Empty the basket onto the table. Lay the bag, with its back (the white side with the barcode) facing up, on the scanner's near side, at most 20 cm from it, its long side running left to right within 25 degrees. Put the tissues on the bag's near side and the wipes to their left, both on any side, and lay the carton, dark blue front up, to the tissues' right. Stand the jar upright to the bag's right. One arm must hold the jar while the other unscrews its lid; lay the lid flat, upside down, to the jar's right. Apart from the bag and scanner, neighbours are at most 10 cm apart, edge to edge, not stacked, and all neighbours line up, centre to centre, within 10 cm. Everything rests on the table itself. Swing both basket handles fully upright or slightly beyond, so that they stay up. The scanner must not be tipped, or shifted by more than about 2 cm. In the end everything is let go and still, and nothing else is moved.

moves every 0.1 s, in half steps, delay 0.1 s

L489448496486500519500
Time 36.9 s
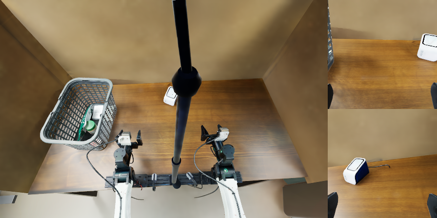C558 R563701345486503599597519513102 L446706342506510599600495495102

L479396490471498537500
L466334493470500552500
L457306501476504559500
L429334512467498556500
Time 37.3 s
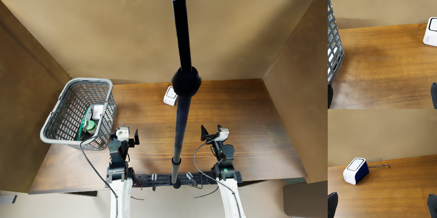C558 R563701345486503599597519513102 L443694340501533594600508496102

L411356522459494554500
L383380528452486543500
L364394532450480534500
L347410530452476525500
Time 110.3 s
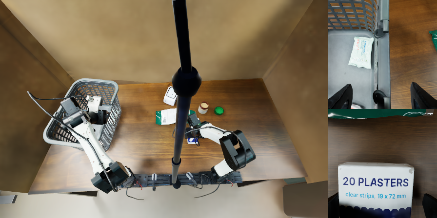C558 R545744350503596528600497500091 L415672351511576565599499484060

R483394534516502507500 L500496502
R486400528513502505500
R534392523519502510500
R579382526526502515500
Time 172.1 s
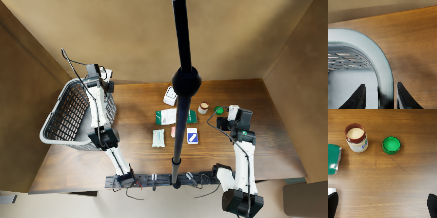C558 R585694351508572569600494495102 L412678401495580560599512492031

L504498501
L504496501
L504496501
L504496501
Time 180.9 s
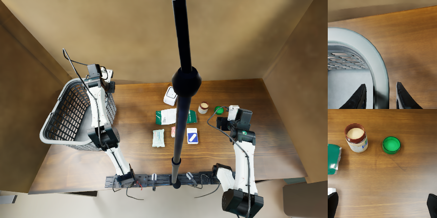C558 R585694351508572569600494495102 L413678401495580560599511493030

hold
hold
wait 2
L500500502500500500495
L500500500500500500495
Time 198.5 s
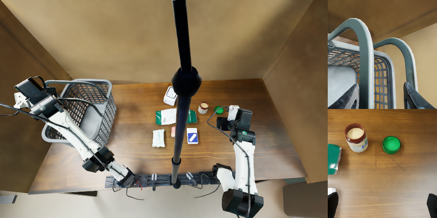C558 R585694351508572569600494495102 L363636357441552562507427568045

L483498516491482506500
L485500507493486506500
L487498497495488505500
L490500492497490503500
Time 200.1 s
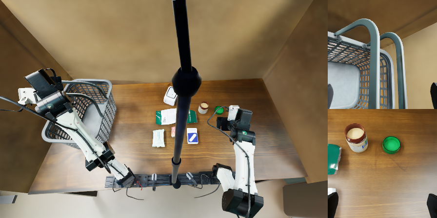C558 R585694351508572569600494495102 L375627351435552555505431572102

L499502496
L501500496
L501496496
L503496495
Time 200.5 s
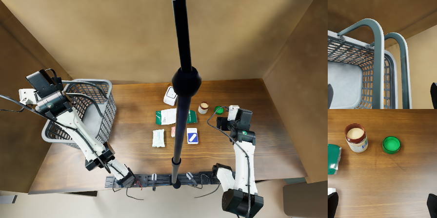C558 R585694351508572569600494495102 L374629351435554554504432573102

L502494498
L502496498
hold
hold
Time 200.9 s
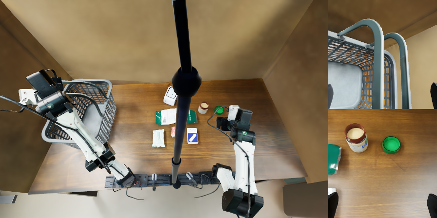C558 R585694351508572569600494495102 L375628351435553554505432573102

hold
hold
hold
hold
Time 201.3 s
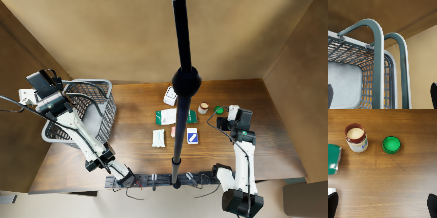C558 R585694351508572569600494495102 L375628351435553554505432573102

hold
hold
hold
hold
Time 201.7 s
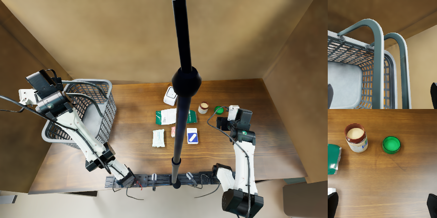C558 R585694351508572569600494495102 L375628351435553554505432573102

hold
hold
hold
hold
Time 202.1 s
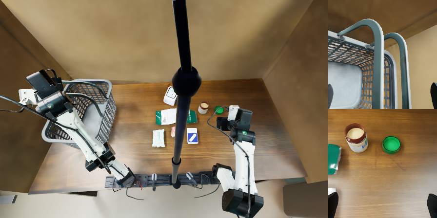C558 R585694351508572569600494495102 L375628351435553554505432573102

done
